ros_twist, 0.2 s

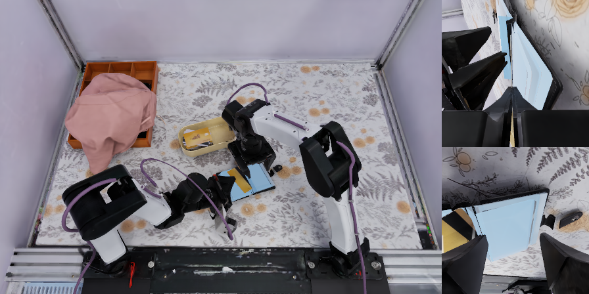R 278 -84 37, 1 -7 -100, 43 -90 7, 59. L 234 -9 48, 36 -82 -45, -21 40 -89, 0. Camera -173 8 964, 50 2 -87, 1 -100 -2

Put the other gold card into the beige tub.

right_twist: {linear: {x: 0.003, y: 0.003, z: 0.002}, angular: {x: 0.02, y: 0.02, z: 0.00}}
right_gripper: {position: 0.061}
left_twist: {linear: {x: -0.004, y: 0.000, z: 0.002}, angular: {x: -0.02, y: -0.01, z: -0.04}}
left_gripper: {position: 0.000}
